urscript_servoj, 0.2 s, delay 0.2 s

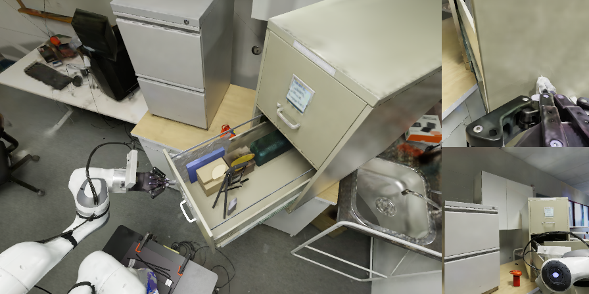R joints -7 -53 36 -162 -48 123 -78, 378 -13 279, 50 -78 -36, -84 -54 0, 0. Camera 109 -350 1113, 51 24 -83, 42 -91 0
servoj([-0.1270, -0.9215, 0.6362, -2.8212, -0.8401, 2.1472, -1.3598])
rq_move(255)

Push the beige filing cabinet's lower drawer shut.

servoj([-0.3764, -0.7021, 0.6140, -2.6904, -1.0506, 2.2988, -1.2655])
rq_move(254)
